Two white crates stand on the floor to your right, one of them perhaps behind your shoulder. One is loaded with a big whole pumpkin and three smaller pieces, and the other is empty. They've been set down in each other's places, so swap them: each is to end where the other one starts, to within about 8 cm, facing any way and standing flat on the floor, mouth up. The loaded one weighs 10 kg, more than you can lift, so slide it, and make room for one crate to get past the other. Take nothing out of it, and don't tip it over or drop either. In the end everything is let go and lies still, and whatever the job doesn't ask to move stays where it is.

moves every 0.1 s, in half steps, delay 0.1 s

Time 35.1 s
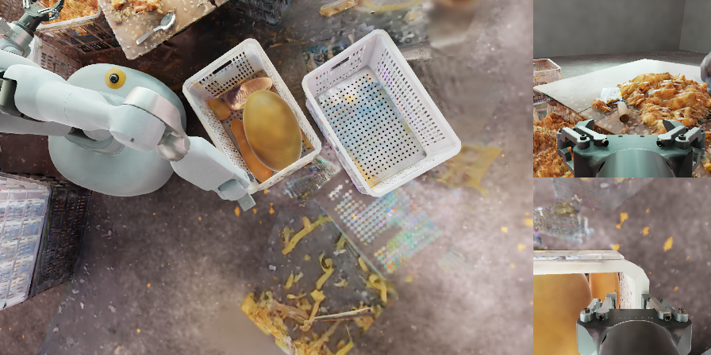C582 R439799254493600505414496449035e419642281 L268752435539528588591499459102e207728283

hold
R504498502
R506498502
R506498504
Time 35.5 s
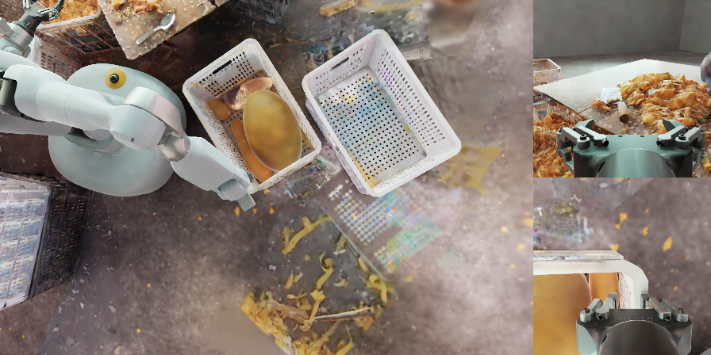C582 R439799254492600505414496450032e419642281 L268752435539528588591499459102e207728283

R506498504
R506498504
R506498504
R506498504
R506498504
R506498504
R506498504
R506486504500500498529
R506472502500500498529
R500446498500500500521
R492428497500500502506
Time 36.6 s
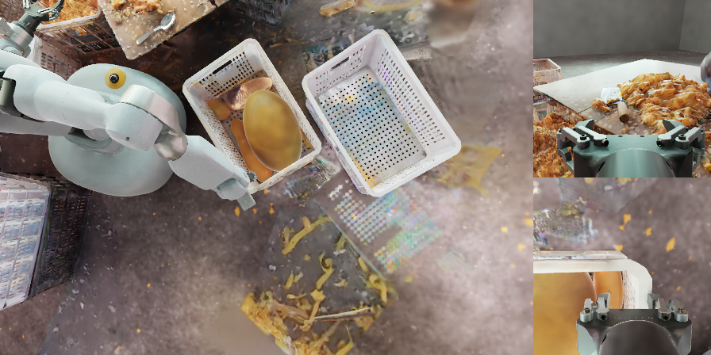C582 R441793255494600506414498450060e417636282 L268752435539528588591499459102e207728283

R481408513498512504500
R466398534496524504500
R452418565494534504500
R441444584492540507500e456420507
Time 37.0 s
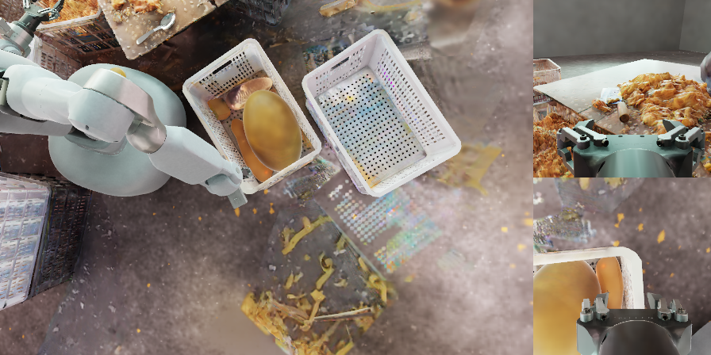C582 R437775261495600504407496465061e411620283 L268752435539528588591499459102e207728283

R433466601495542508500e464440506
R435472607496542506500
R431480607495540508500
R431484609495540508500
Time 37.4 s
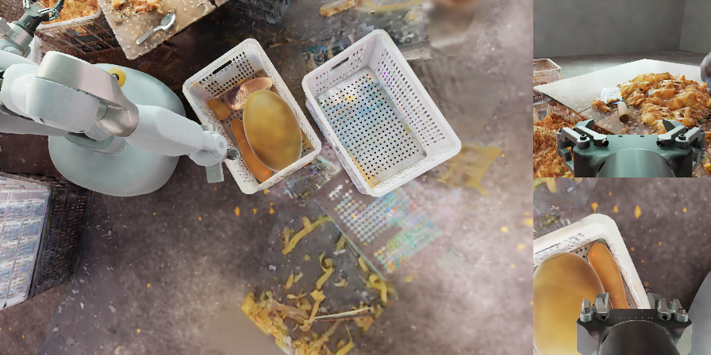C582 R426769280492600500400492497061e405609285 L268752435539528588591499459102e207728283

R433490613494538506500
R435494615494538506500e497492512
R434500617494538506500e507504512
R435504611492536505500
